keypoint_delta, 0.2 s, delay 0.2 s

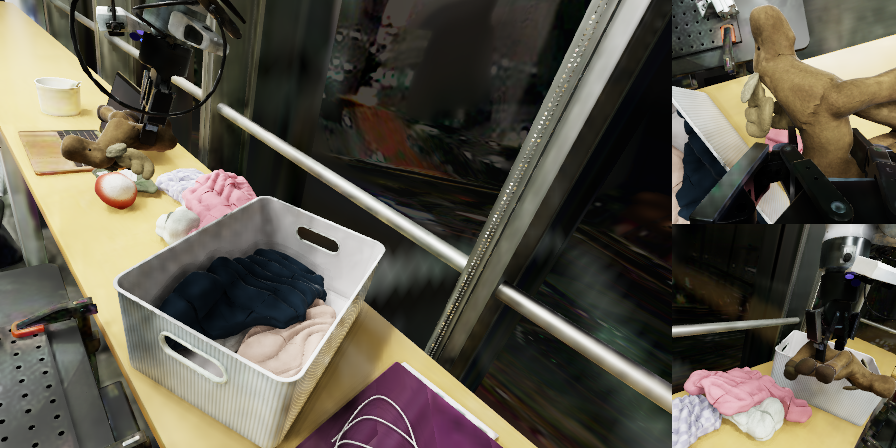R -279 263 660, -17 97 -15, -47 5 88, 53. Camera 540, 11 48 87, 98 -22 0

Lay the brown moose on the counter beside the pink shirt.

R466534548462497527498492460
